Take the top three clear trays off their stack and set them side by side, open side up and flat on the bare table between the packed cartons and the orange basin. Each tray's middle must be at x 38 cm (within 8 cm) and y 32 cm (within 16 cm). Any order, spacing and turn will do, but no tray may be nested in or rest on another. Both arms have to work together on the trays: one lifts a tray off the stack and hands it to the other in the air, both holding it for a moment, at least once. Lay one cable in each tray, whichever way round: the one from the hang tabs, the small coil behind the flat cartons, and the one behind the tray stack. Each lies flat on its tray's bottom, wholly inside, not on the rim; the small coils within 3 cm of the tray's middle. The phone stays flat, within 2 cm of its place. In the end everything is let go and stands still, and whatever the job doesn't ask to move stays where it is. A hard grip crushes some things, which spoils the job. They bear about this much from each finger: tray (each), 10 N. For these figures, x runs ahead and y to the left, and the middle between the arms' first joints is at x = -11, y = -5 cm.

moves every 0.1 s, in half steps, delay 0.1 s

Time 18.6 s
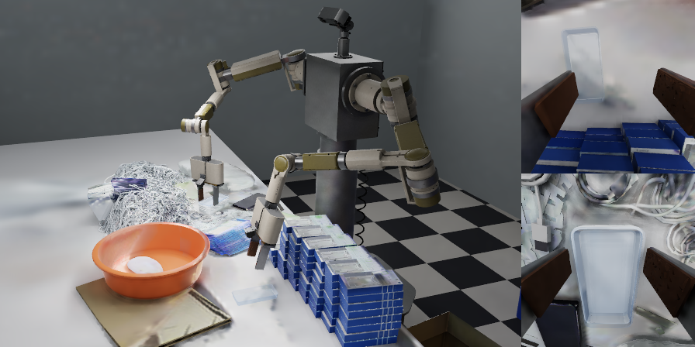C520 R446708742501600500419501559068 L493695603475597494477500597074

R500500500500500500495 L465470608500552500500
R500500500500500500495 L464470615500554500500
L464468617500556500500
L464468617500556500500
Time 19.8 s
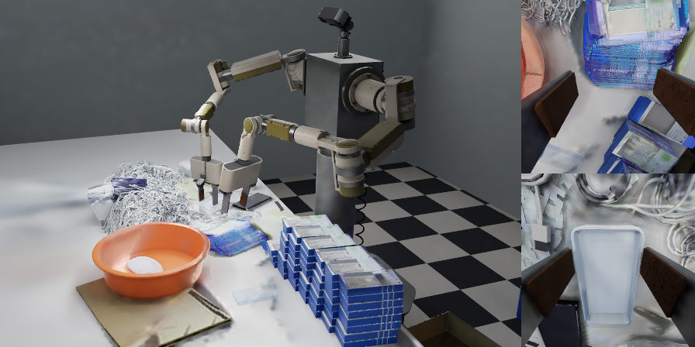C520 R446708742501600500419501559063 L475679662481597518570500571074

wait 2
R503498499
R503494499
R501492498
R501492498
R499494502
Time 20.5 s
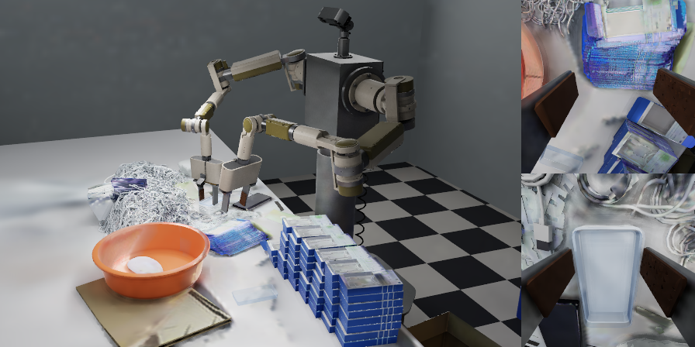C520 R446707742501600500419501558063 L475679662482597518570500571074

R496496505
R496496505
R498496506
R499494504
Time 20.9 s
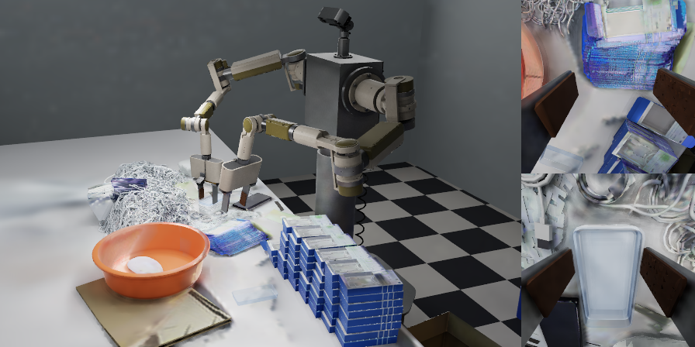C520 R446706743501600499419501559063 L475679662482597518570500571074

R499490502
R505488493
R507488486
R509478486
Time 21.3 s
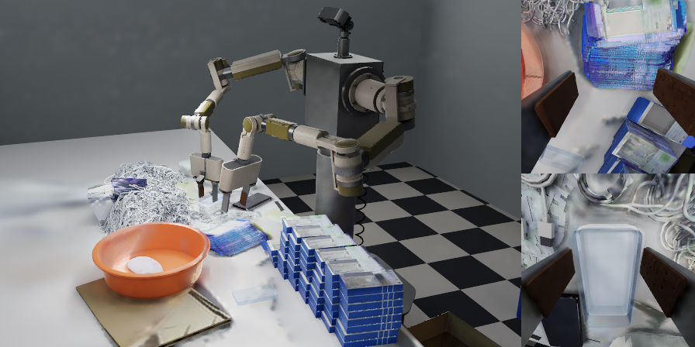C520 R446704742501600500419501558063 L475679662482597518570500571074

R508470490
R505466493
R502464494
R501478498
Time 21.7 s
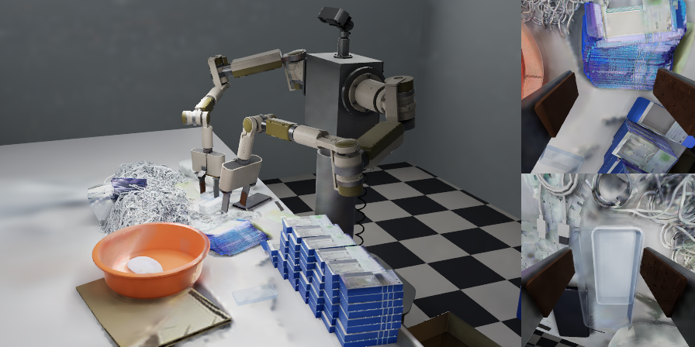C520 R447698741501600500419501558063 L475679662482597518570500571074

R500494500
hold
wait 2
R501494492500510500500 L497500503
R502488482500520500500 L495502507
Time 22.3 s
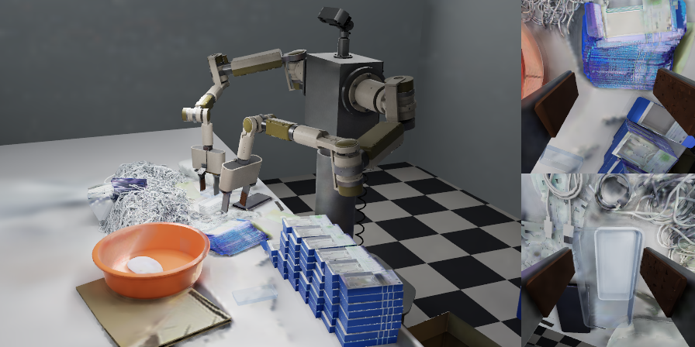C520 R448696740501600500421501561063 L475679662482597518570500571074

R504480461500538500500 L493502519
R505474446500556500500 L490502526
R509474435499564502500 L487502529
R508478431500568500500 L487502529
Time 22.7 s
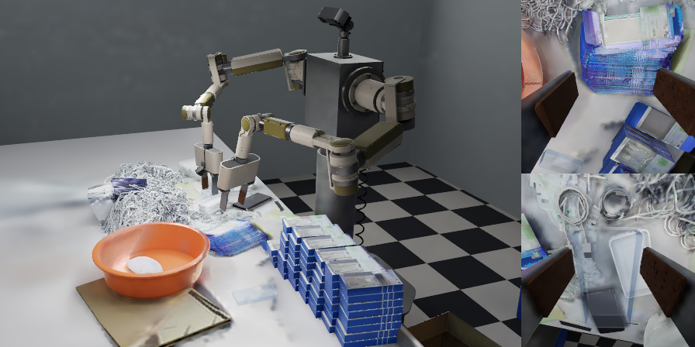C520 R449692730500600500450501587063 L472679666481597518570500571074

R508484431500568500500 L486502531
R508486431500568500500 L488502532
R511488429500568500500 L488502532
R511488429500568500500 L486502531
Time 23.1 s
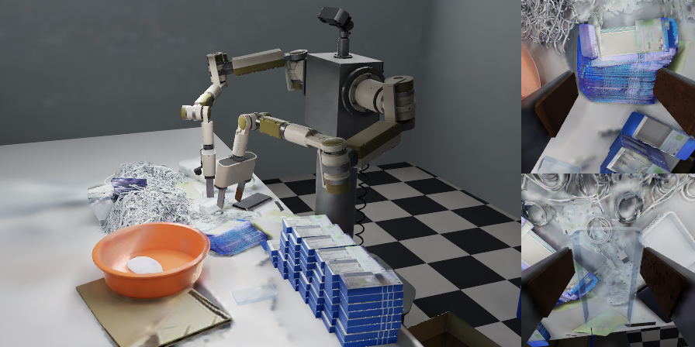C520 R450689716501600500502500600063 L470679673481597518570500571074

R510488431500568500500 L486502531
R510486431500570500500 L486502531
R511488434500566500500 L488504532
R510490438500560500500 L489506530
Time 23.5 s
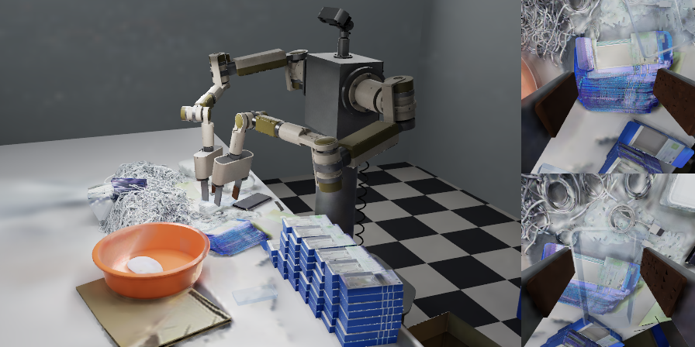C520 R452686702501600500552500585063 L467680679481597518570500571074

R508492456500542500500 L486512527
R507494470500524500500 L485516524
R503498486500512500500 L489522517
R499500496 L493526512
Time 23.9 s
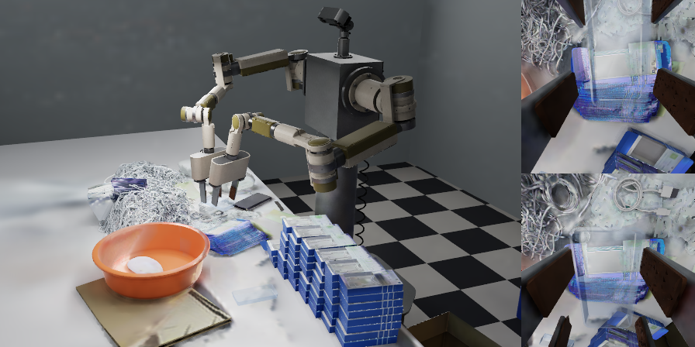C520 R454685695501600500570500571063 L464683683481597518570500571074

L496520505
L499512504
L499506502
hold
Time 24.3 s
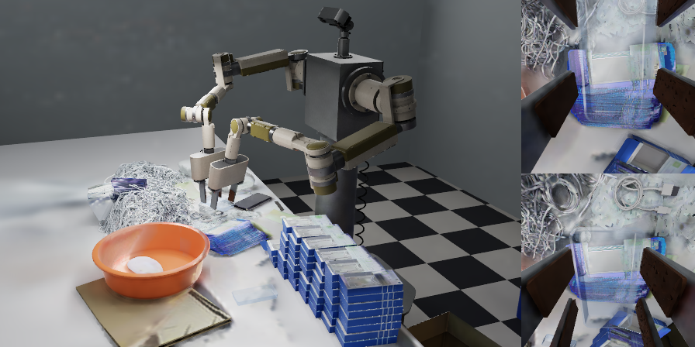C520 R453685695501600500570500571063 L463686684482597518570500572074

hold
hold
L500500500500502500495
L500500500500502500495
L500500500500500500495
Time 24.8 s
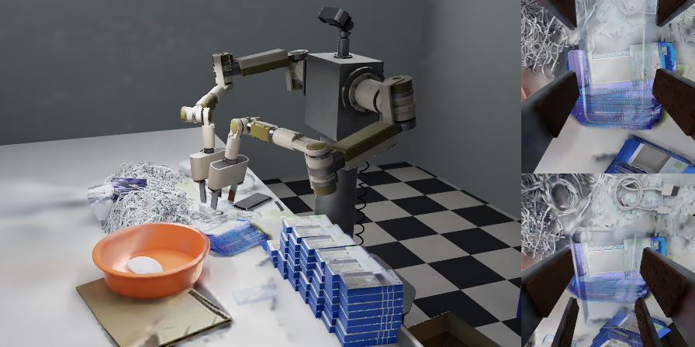C520 R453685695501600500570500571063 L463686684482597518571500571070

L500500500500500500495
L500500500500500500495
L500500500500500500495
L500500500500500500495
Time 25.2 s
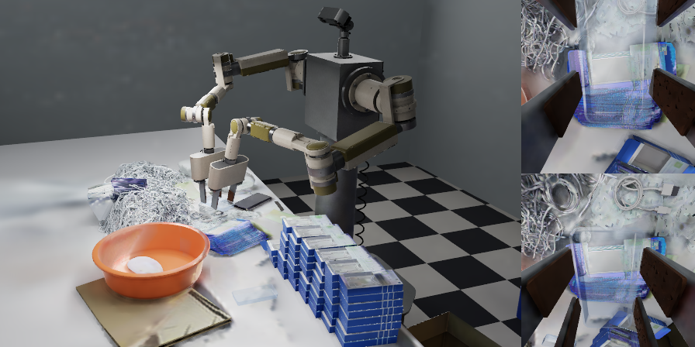C520 R453685695501600500571500571063 L463686684482597518571500571064

hold
hold
hold
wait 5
R500500500500498500516
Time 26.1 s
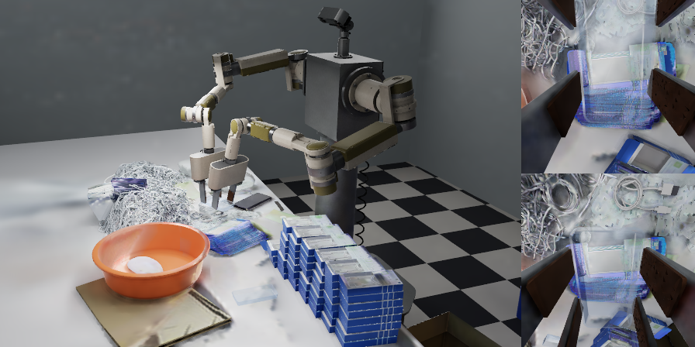C520 R453685695501600500571500571063 L463686684482597518571500571063

R500498500500500500516
R502500501500500500505
hold
hold
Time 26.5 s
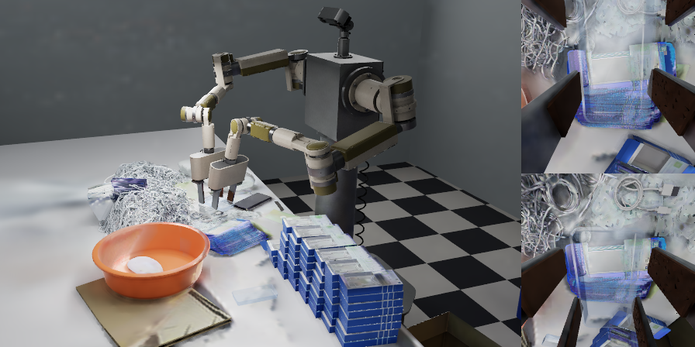C520 R453685695501600500570500571078 L463686684482597518571500571063

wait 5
R491496507 L507500492
R483494517 L516500485
R471490534500494500500 L528506453500486500500
R462490546500488500500 L536510426500474500500
R467498550500472500495 L538516397500456500500
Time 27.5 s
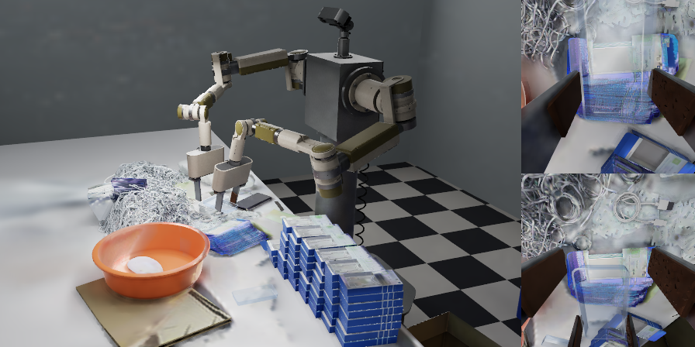C520 R448684701501600500567500574078 L469687676480597516564500577063

R480508548500456500495 L536520377500442500500
R489516547500446500500 L537524369500438500500
R491518548500442500500 L539524370500436500500
R494520547500442500500 L539524370500436500500
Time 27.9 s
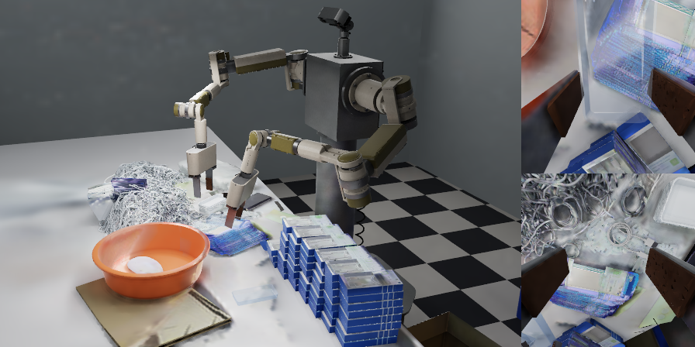C520 R445686711501600500533500594074 L476691650474596506523500597062

R494520547500442500500 L537524369500436500500
R494520547500442500500 L539528371501438498500
R494520547500442500500 L539530376499440497500
R494520547500442500500 L537544399498458499500
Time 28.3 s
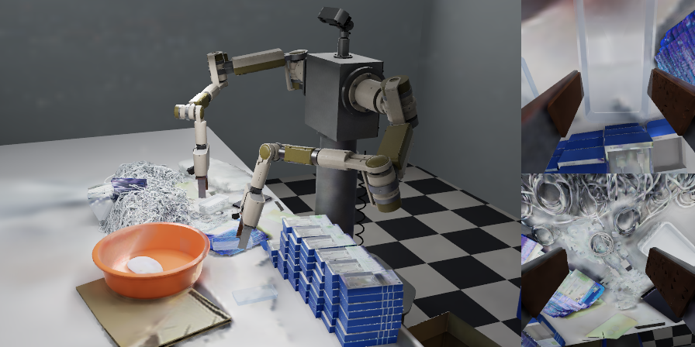C520 R444690720500600500488500599074 L484697623475597494476499597062

R494520547500442500500 L535558421500476500500
R494520547500442500500 L533566444501488498500
R495520547500442500500 L529568462
R495520547500442500500 L518552479
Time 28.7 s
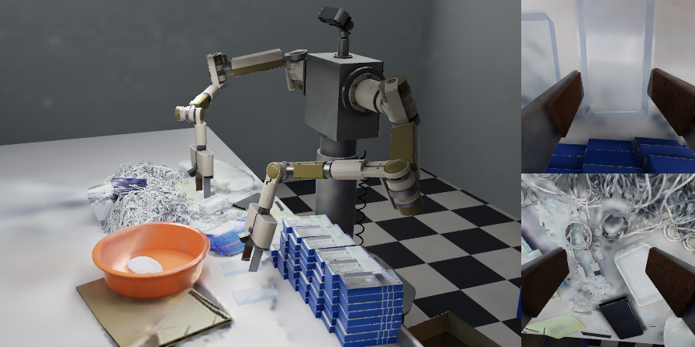C520 R443694730500600499445501584074 L490710611475597492466499594062

R494520545500444500500 L510536489
R498524540502458501500 L505522498
R502530535502470501500 L503512499
R508536524500484500500 L500506500
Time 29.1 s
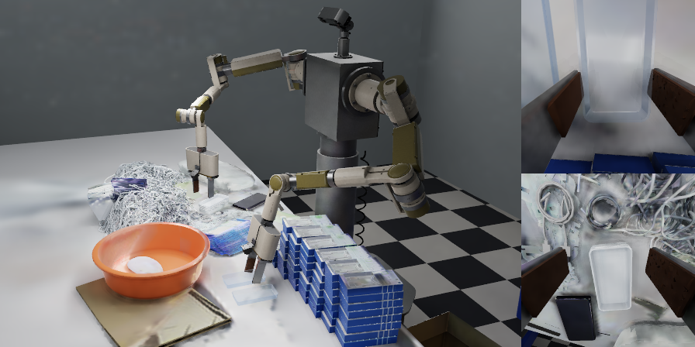C520 R442699738500600500420500560074 L491715609476597491465500594062

R512538519
R510528514
R505520510
R502510505
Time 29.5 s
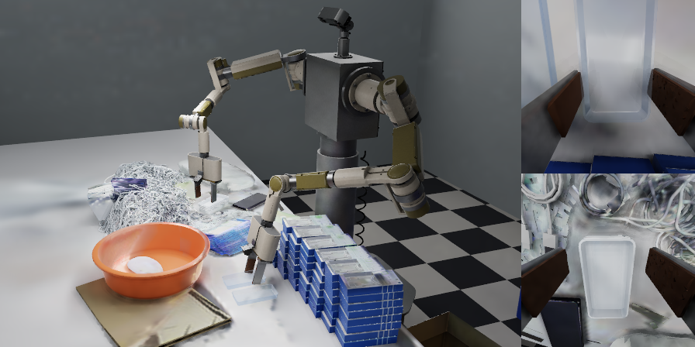C520 R444705741500600500419500559074 L491715610476597491465500594062

hold
hold
hold
L500500500500500500512
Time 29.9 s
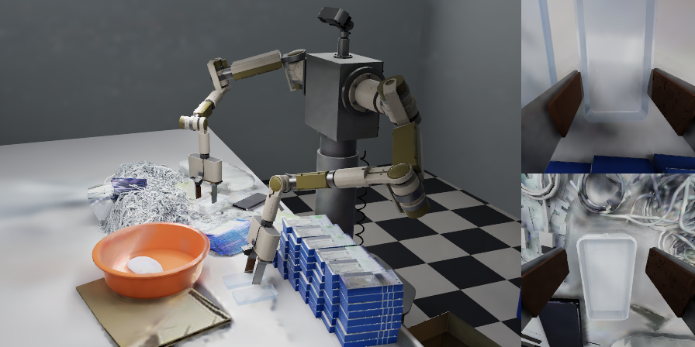C520 R444705741500600500419500559074 L491715610476597491465500594062

L500500500500500500512
hold
hold
hold
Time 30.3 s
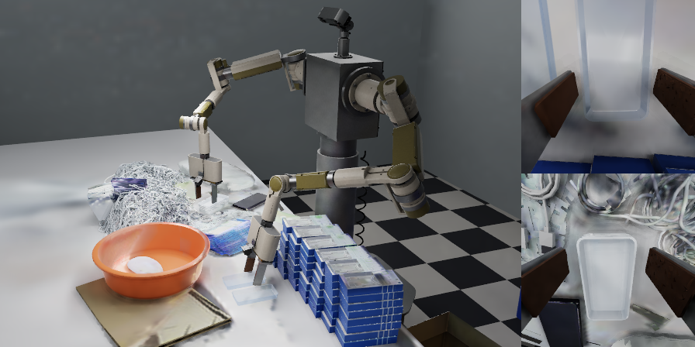C520 R444705741500600500419500559074 L491715610476597491465500594074

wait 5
R502502501 L500490500
R501506503 L500482500
R502512505 L496462505
R504516506 L490446511
R506516507 L478434524
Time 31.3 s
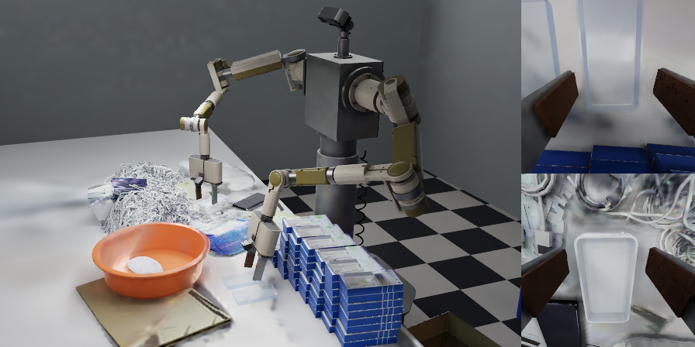C520 R444707742500600500419500559074 L491708611476597491466500594074

R506516507 L472430535
R505510504 L476446530
R501506503 L484464522
L492484510
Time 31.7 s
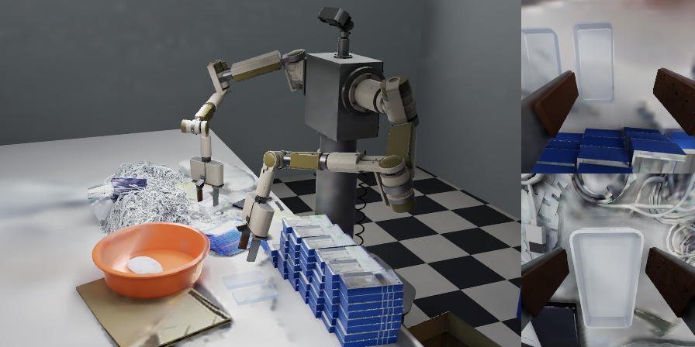C520 R445709743500600500419500559074 L486697616476597491466500594074

L497496503
hold
hold
R502500501500498500495 L497496514500508500500
R500500500500498500495 L493490525500518500500
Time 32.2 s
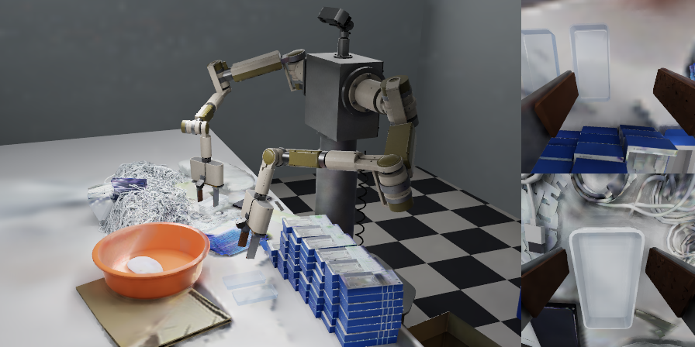C520 R445709743500600500419500559072 L486696618476597492467500595074

R500502500500500500495 L485478552499538502500
R500500500500500500495 L481470576499554502500
R500500500500500500495 L477464592500564500500
R500500500500500500495 L474460595500568500500
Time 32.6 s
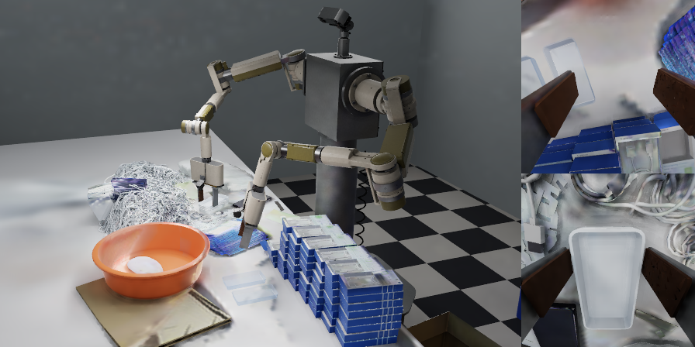C520 R445710743500600500419500559065 L483691632475597501505500600074

L472458599502568501500
L472460599502568501500
L475462593500564500500
L477464585500558500500
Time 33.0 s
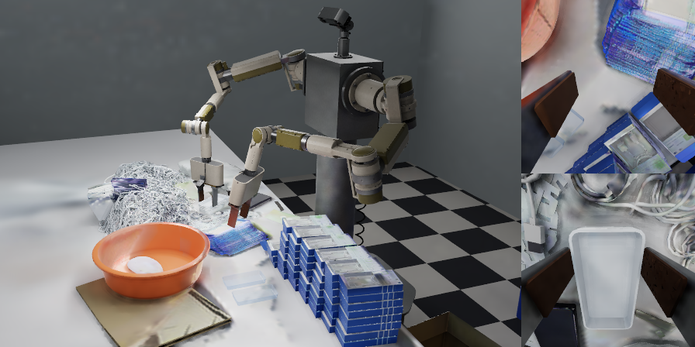C520 R445710743500600500419500559063 L477683652478597514553500585074

L484474562500542500500
L487482540500526500500
L494492517500512500500
L499498504
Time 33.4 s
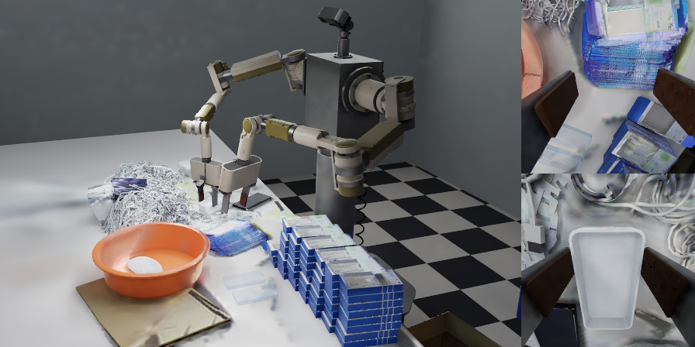C520 R445710743500600500419500559063 L475679662482597518570500571074

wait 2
R500498500
R501494498
R503492499
R503492499
R499492502
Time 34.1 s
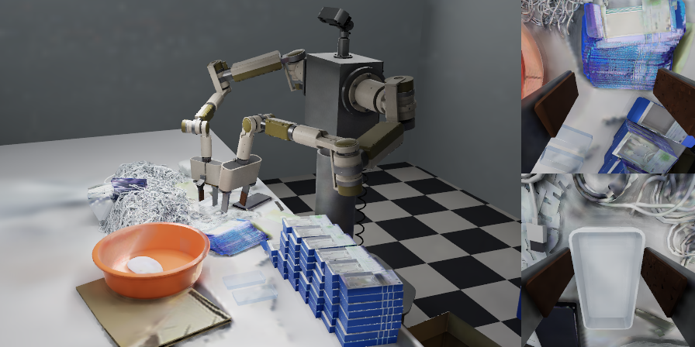C520 R446709743500600500419500558063 L475679662482597518570500571074

R496494505
R496496505
R496496505
R499494504
